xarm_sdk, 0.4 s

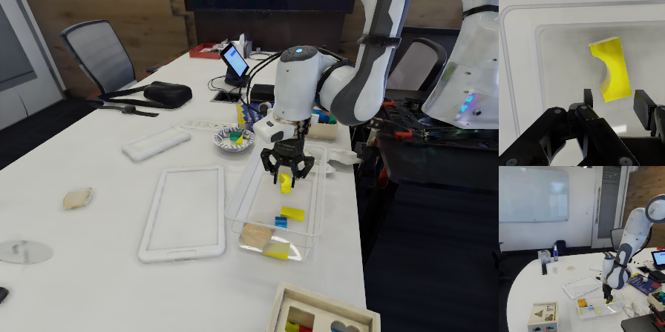R 435 231 49, 0 -6 -100, -99 11 -1, 46. Camera 415 783 510, 17 -78 -60, -98 -21 0
arm.set_servo_cartesian([435.0, 231.4, 48.6, -179.4, -3.4, -96.2])
arm.set_gripper_position(440)

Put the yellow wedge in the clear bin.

arm.set_servo_cartesian([462.3, 205.2, 149.3, -180.7, -3.1, -93.4])
arm.set_gripper_position(443)
